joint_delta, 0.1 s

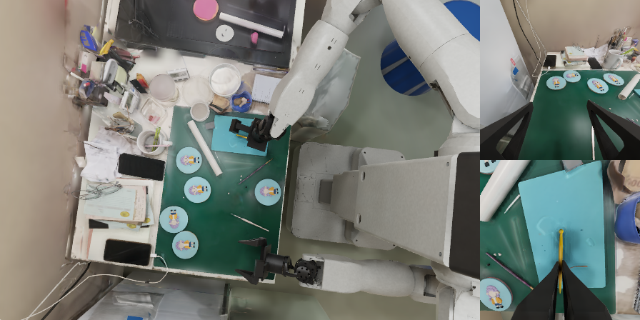R joints -57 -55 96 113 -129 -8 -59, 452 -164 38, 26 6 -96, -16 -98 -11, 6. L joints -31 3 2 -127 4 25 0, 452 232 152, 95 -2 -32, -2 -100 1, 89. Camera 483 -13 1214, 0 -6 -100, -99 -11 0

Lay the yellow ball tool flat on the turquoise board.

R514501490494511506505497
